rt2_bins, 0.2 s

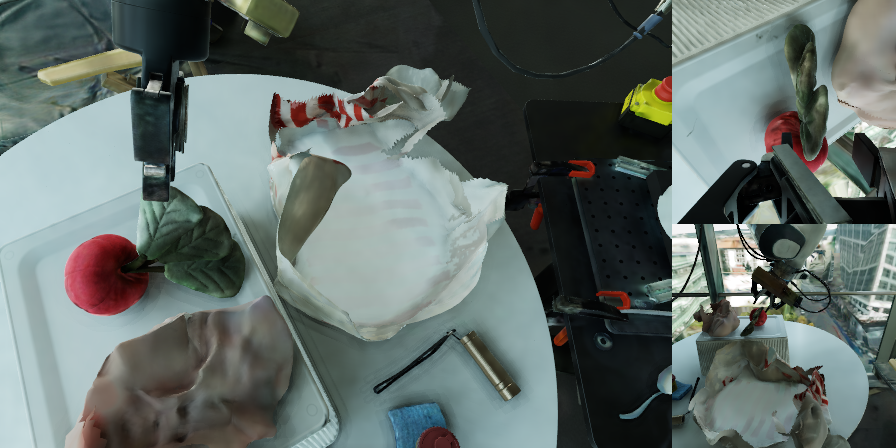R 705 136 277, 13 63 -77, -30 76 57, 50. Camera 518 345 621, 4 -46 -89, -100 -9 0

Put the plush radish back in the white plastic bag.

0 130 138 115 128 128 128 111
